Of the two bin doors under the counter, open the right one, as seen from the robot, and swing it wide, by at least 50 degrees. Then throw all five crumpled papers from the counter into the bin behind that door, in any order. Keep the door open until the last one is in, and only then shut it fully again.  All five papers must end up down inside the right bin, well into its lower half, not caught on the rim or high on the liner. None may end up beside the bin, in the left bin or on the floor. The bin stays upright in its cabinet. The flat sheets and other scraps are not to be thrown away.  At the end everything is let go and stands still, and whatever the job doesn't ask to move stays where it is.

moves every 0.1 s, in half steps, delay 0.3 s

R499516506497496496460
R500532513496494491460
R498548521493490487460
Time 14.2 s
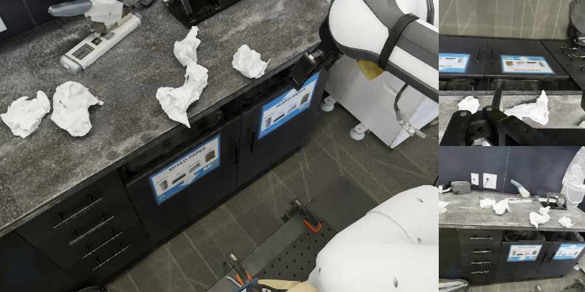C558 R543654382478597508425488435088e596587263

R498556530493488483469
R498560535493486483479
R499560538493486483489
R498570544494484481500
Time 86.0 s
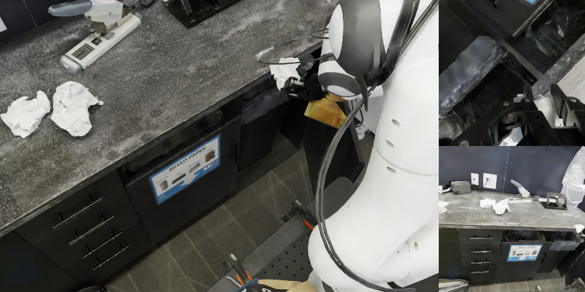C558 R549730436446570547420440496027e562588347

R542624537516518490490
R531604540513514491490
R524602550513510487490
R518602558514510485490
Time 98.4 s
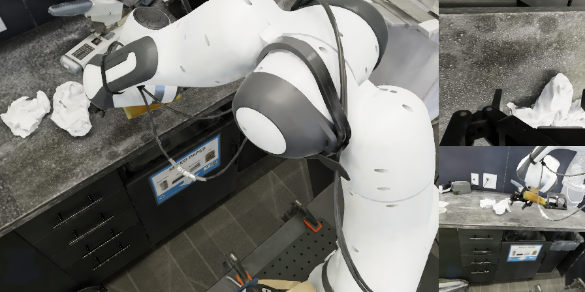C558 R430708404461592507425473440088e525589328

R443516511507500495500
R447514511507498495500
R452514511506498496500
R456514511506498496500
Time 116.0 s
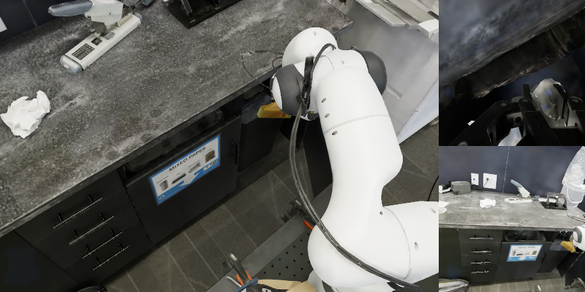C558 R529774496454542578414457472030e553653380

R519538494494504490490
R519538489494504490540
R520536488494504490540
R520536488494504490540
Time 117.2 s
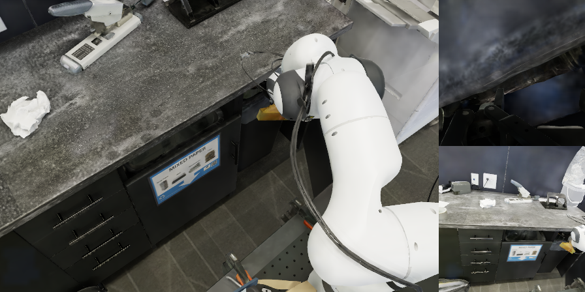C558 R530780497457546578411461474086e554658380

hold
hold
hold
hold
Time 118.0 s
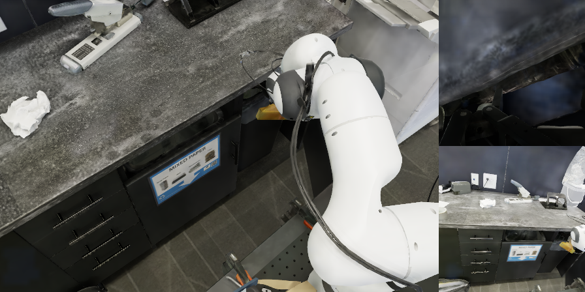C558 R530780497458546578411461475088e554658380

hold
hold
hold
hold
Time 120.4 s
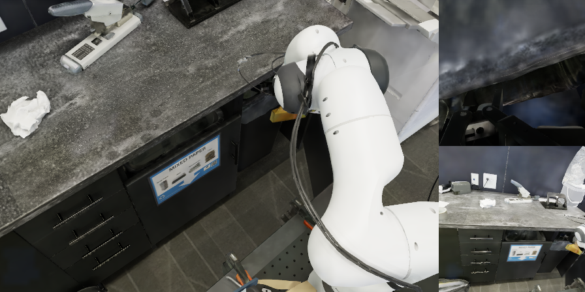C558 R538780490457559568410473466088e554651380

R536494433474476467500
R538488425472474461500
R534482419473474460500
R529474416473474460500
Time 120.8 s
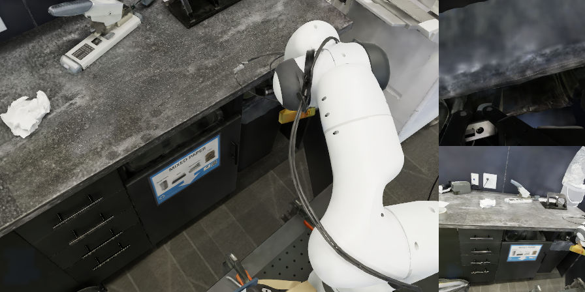C558 R543781484458569559411482459088e552646379

R526472412474474458500
R522462408475474456500
R516454407476476454500
R507442403479476453500
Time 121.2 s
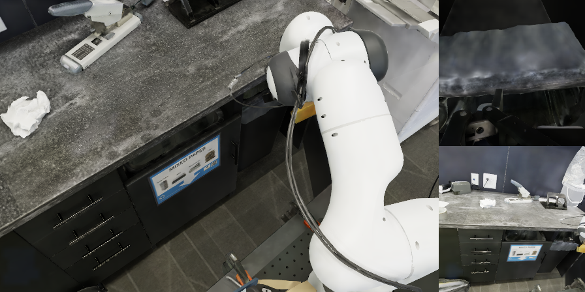C558 R548779473468583545415495448088e547637377

R499434401479476453500
R487420397481476454500
R481410396483476453500
R468396394485478454487
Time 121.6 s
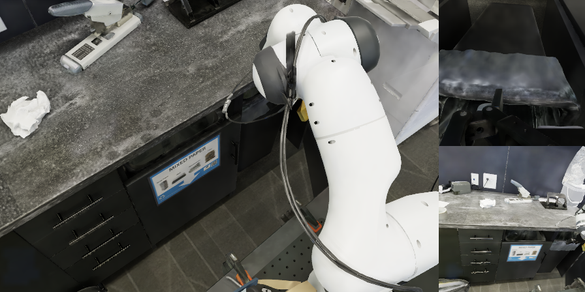C558 R551772461484593533423508437088e538627371

R458386393487478455487
R443380395489480459490
R432380399491482464500
R421386400491484473500e442420348
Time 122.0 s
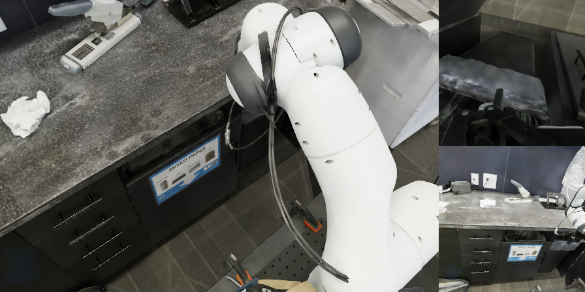C558 R548758448503597524435520427076e524615357

R415392403490486479500e464426354
R409400409488488487500
R402404415488490494500
R393410424487494503500
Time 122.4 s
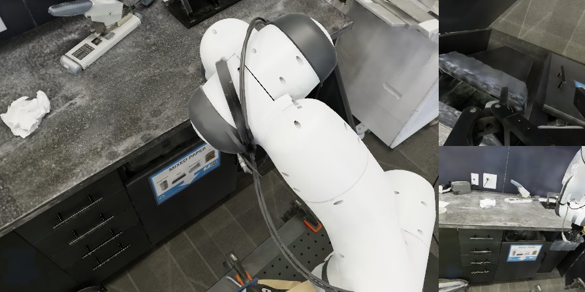C558 R537740435517596523446529421076e512604335

R383414430487496507500
R389428444490498511500
R399438456491498513500
R408446465491500513500e548456475
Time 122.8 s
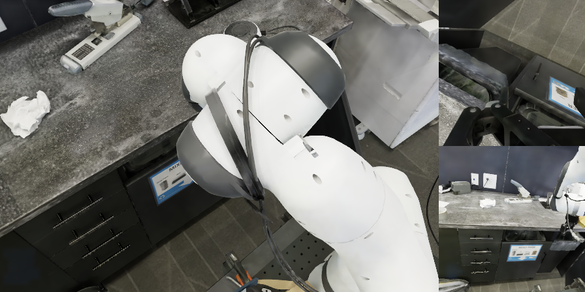C558 R522726422517597519450525417076e511596318

R435460478493500510500
R430462483494502512500
R421460483494504517500
R408458483494504521500
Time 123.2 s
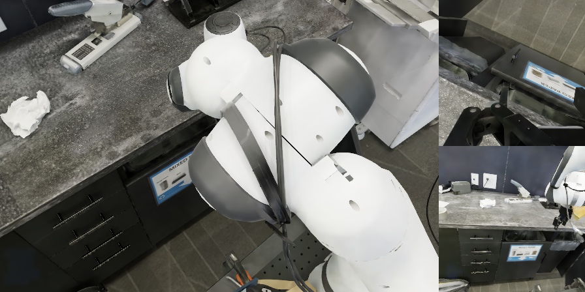C558 R508719415510598515448518416076e516590310

R419462488494502517500
R411460491495504520500
R403460492495508524500
R393460491495510529500
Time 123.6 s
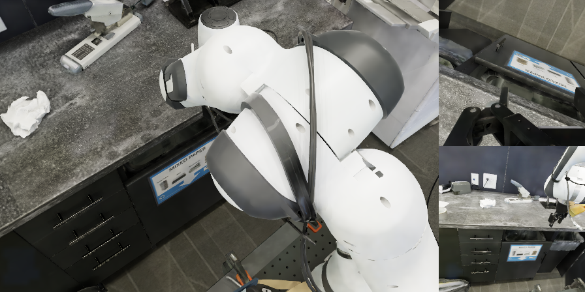C558 R499716411501599511445510417076e521586309

R409468494497508523500
R404468494497508523500
R399468496498510526500
R386466496498512530500e520492519
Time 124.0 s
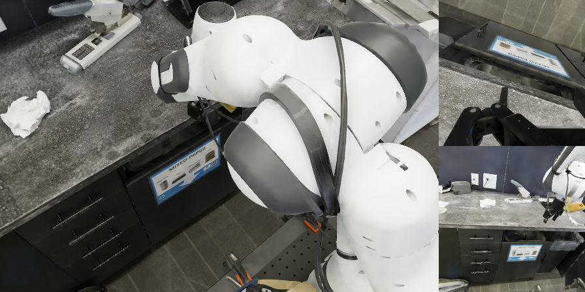C558 R488713408490599509441501419076e526583310

R409470503502510523500e516494517
R408470509503512526500
R404470512503514529500
R391468512504514531500
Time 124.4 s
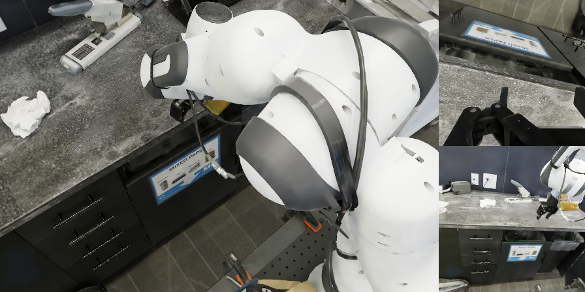C558 R478711404479598506438492422076e528582310

R413474517506508523500
R412476518510506521500
R407476520512508522500
R393476517512508524500
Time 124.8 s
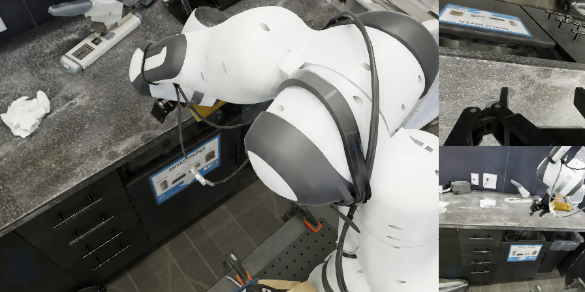C558 R465708402465593507434481427076e529582311

R411482520511506519500
R409486521512506517500
R404490526514506516500
R392492528516508517500
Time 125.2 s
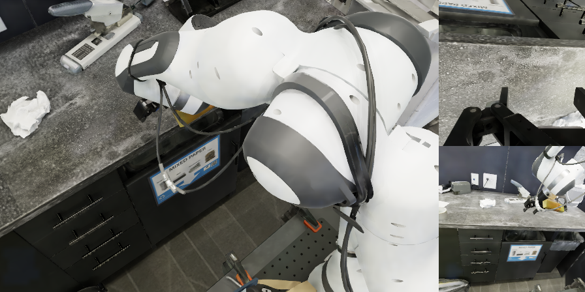C558 R453706400454588511433474431076e528582311

R408496527514504512500
R404502530515504510500e443538511
R399502532517504511500
R387502533519504512500
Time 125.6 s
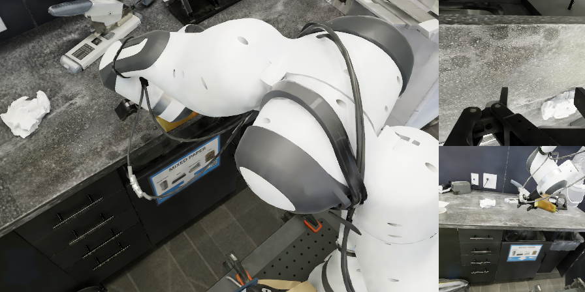C558 R443704399447584515432469433076e525584311

R404502530518502509500
R401506533519500507500
R395508534520500505500
R385508536521500506500
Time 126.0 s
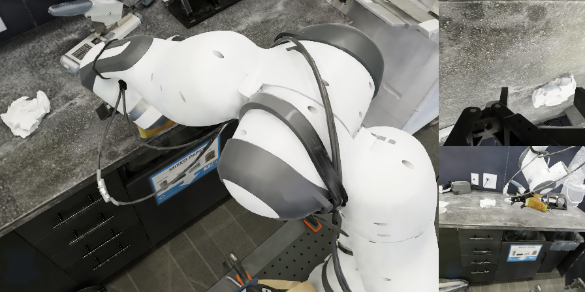C558 R430703400441578521433468433076e519588311

R402510534520500505500
R398514534521498504500
R394516536523496503500
R383514537525496504500
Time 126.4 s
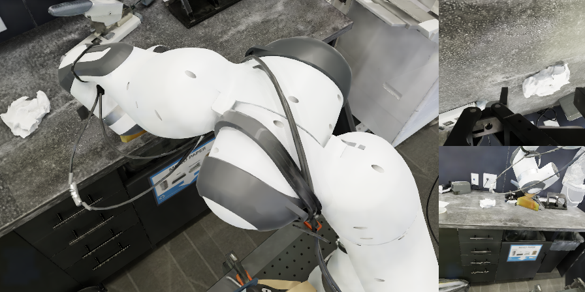C558 R418702401438574526434469432076e512593310

R400516534521496504500
R398520534521494502500
R394522536524492501500
R384520540527492500500
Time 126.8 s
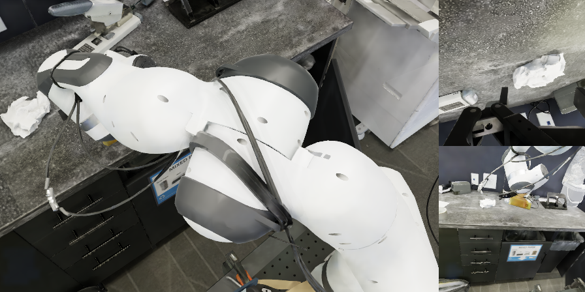C558 R406703403436570531436472429076e505600309

R400520534522492500500
R397526535525490499500
R398528538526490497500
R399526541526488497500
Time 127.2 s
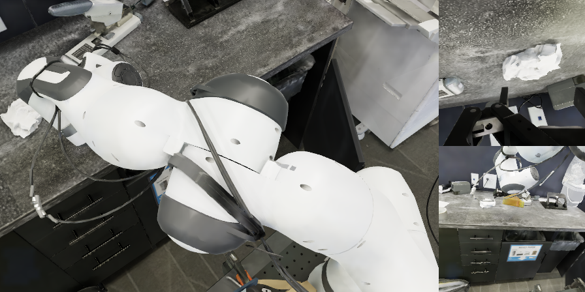C558 R395703405434567534439479424076e499608309

R417524536521490497500
R425526534521490497500
R433522531520492497500
R438520529519492498500
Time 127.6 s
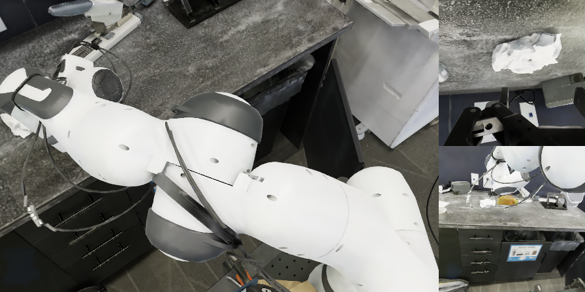C558 R384705407432564537443486419076e493617310

R442518527517492497500
R450518524514492498500
R454518524513494497500
R458518521513494497500
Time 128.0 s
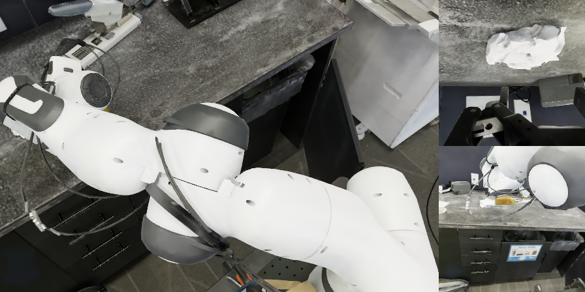C558 R378706409432562539445491417076e490624311

R461516520510496498500
R461518519510496498500
R466516519509498500500
R471516517507498499500
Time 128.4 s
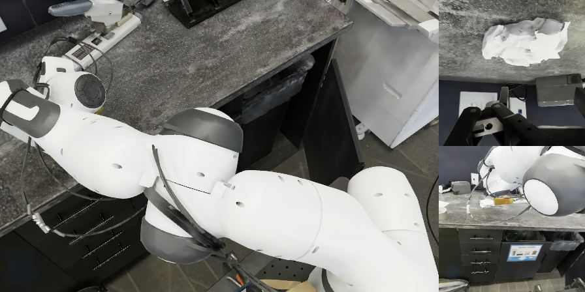C558 R374707411431561539448495415076e489628313

R477516515
R482514513
R482514513
R485514512
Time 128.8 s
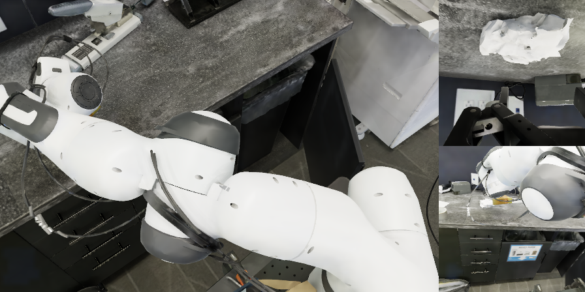C558 R372707411430560539449497414076e488631314

R484512510
R486508506
R487500500
R490494497
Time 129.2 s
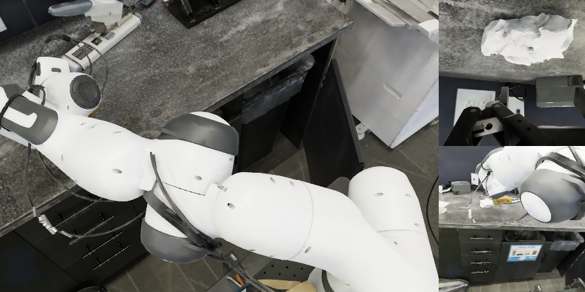C558 R371709413431560540449499414076e488634314

R496492496
R499494497
R504496497
R505498498
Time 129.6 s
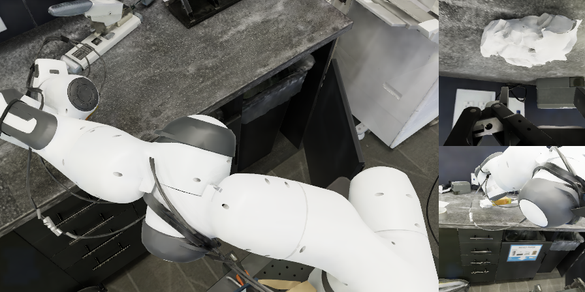C558 R369709413431559541449499414076e487636315

R504498497
R504498496
R504498496
R504498496
R504498497
R505498498
R505500498
R505502498
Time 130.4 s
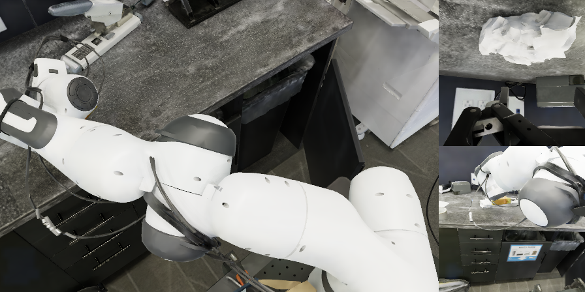C558 R369709413430559541449499414076e487636316

R504502497
hold
hold
hold
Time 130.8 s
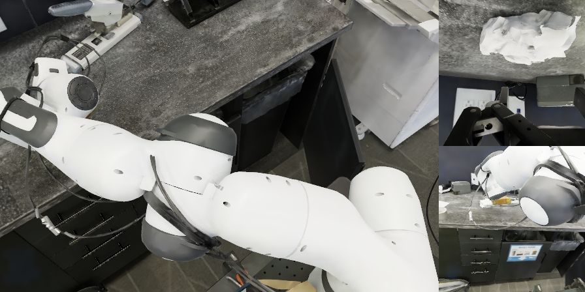C558 R370709413431559541449498414076e488635315

hold
R491506500499492497487
R485512504498482495487
R473524509497468492489
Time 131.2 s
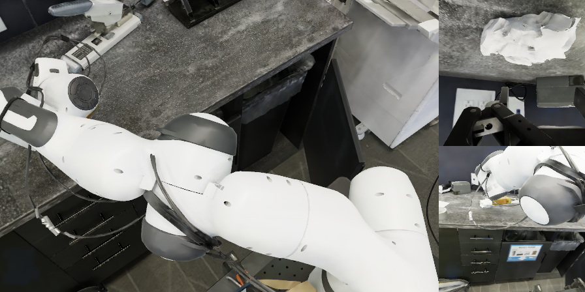C558 R370709413431560540449499414076e488635316

R467530517496458491500
R461532525496452491500
R454536528496450491500
R452548528497454492500
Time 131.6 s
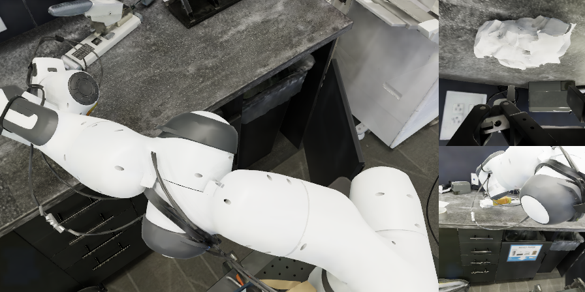C558 R368711412429563531459499409062e488636319

R452560520499460493500
R455574513501472494500
R456586503502482496500
R463572493502492496500
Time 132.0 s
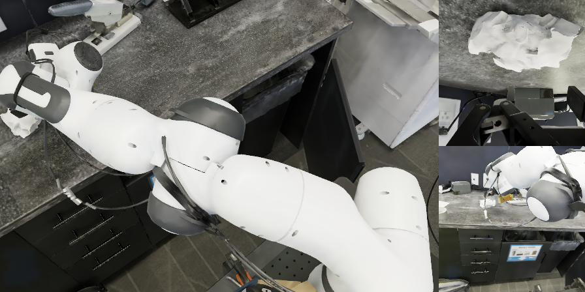C558 R365713416426566513481498402062e490642328

R470556485
R492538480
R515522483
R543516486498498495500
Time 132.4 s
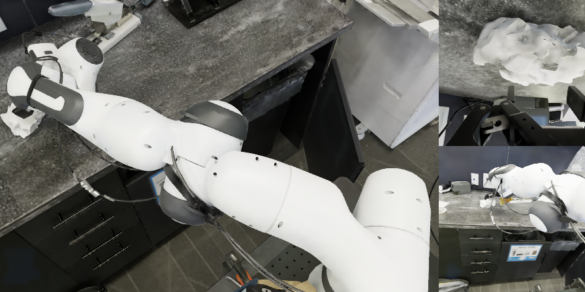C558 R362721418426567509487499401062e492652335

R567512482496500494500
R585506478496500491500
R599504472495500488500
R588502468495500488500
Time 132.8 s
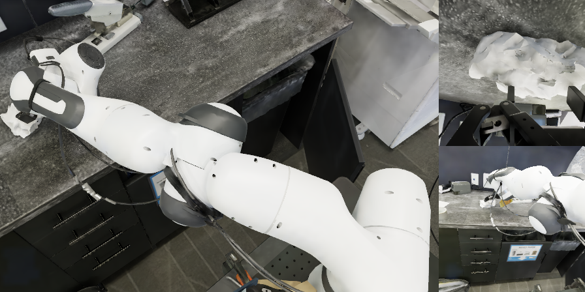C558 R364724418427568509488500401062e492652334

R594504465493502487500
R599504465493500487500e517396471
R588504468494500490500e518412478
R594502474495500488500
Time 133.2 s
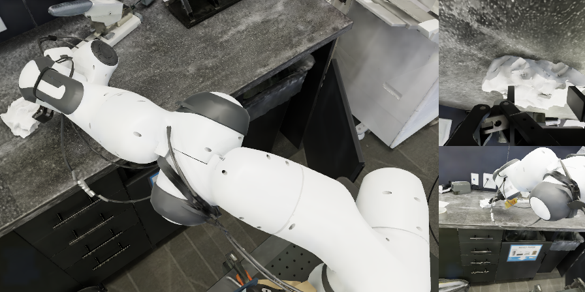C558 R377724417431572509488501401062e492637329

R601500477496502487500
R590500481497502487500
R595500481497502487500
R600500483498502486500
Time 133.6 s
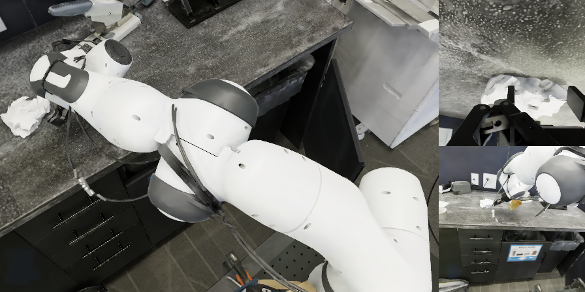C558 R389725414434575507489499401062e494626327

R590500490498502486500
R596496492498502486500
R600494492498502486500
R582494497499502488500
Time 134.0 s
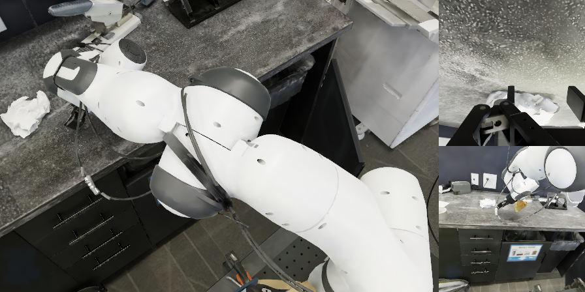C558 R400725411439579506489499401062e497618324

R575494498499502493500
R571494498
R555494503
R538492506
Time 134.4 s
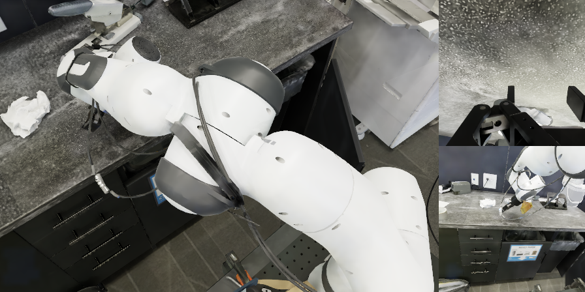C558 R411725410442582505489498401062e500612323

R515470510
R503450513
R497434514
R495424515
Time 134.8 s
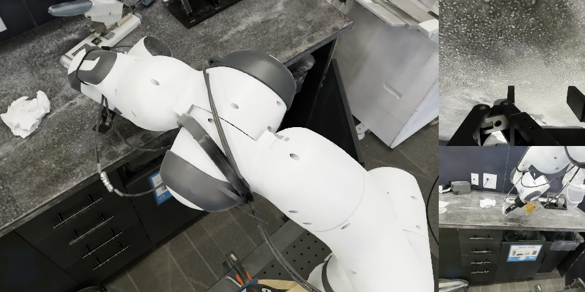C558 R417725408443582504490498401062e502607322

R507434517500500496526
R517448520498496495526e521476504
R530458524497488492523e521480513
R537462528498482490513
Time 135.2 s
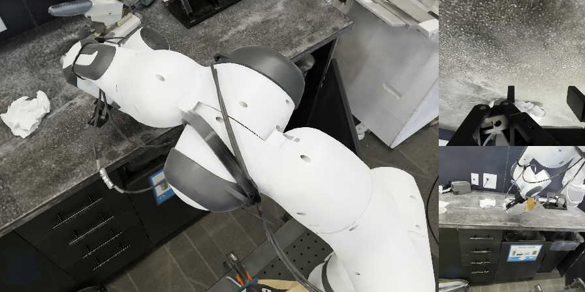C558 R415717409443582505491500400064e504605321

R545456536497474487500
R548450542500464487500
R545452548502458487500
R541456552505454487500
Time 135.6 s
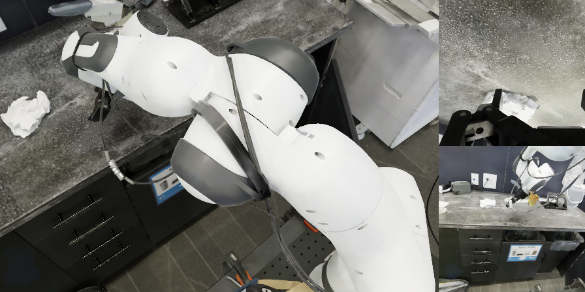C558 R419710410446584500502502400088e508601322

R533474550505452485500
R528488548506452483500
R521512547505452482500
R518532549505452480500
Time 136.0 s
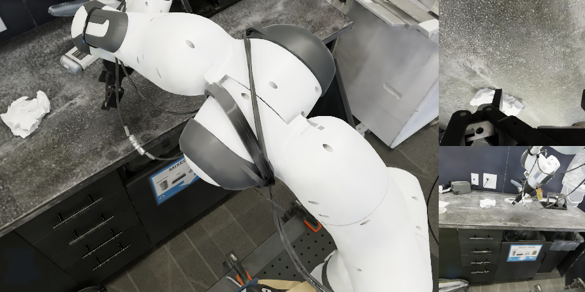C558 R425703413452587489526502404088e511600326

R514552552507454481500
R512560551507458481500
R508560547506464483500
R505554543505472485500
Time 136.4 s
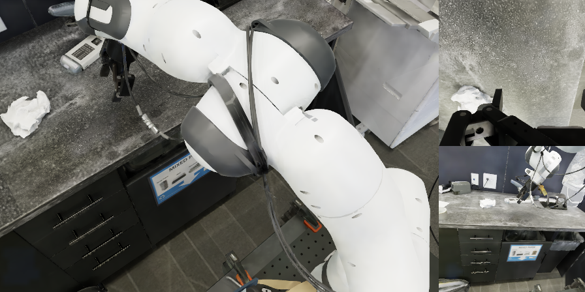C558 R429703416461590480550502413088e510603331

R503544538505478487500
R503536535504484488500e488552541
R503532530503486490500e492548538
R503528530500488491500
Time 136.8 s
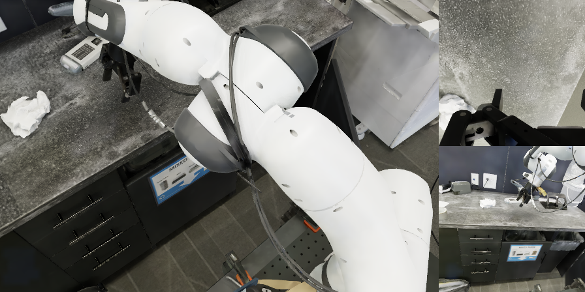C558 R431710419470592477564502423088e508609336

R505528530500488491500
R505526530500490491500
R504524527502494492500
R502520523501498494500
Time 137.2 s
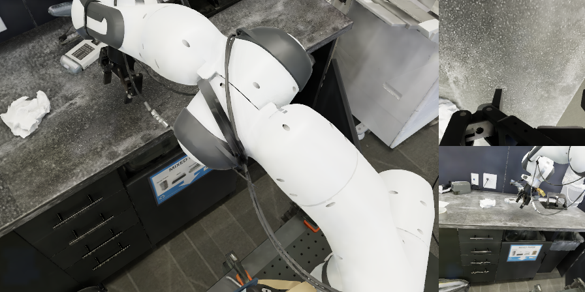C558 R431713420474593475570501428088e507613339

R501516521
R502512519
R503510520
R503512520
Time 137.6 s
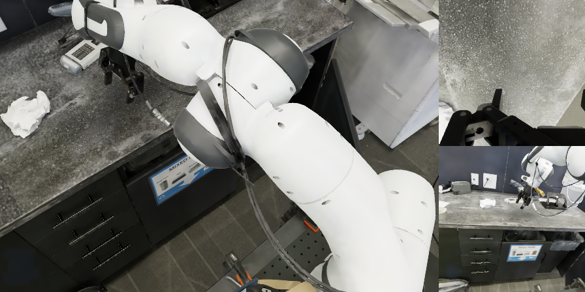C558 R432714421475594475572501431088e507615340

R502510519
R499506515
R495500509
R494496504
